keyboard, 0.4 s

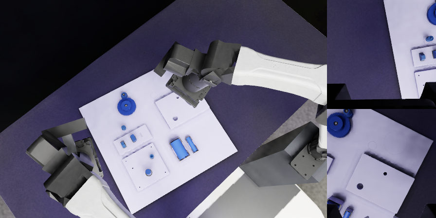R 88 753 269, -24 96 16, 56 0 83, 37. L -196 728 51, -18 94 29, 93 8 35, 32. Camera 880, 0 95 30, 100 0 0

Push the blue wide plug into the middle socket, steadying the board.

R> d57 f5 s46 k1 e6 l2 x2 L> a1 r1 s2
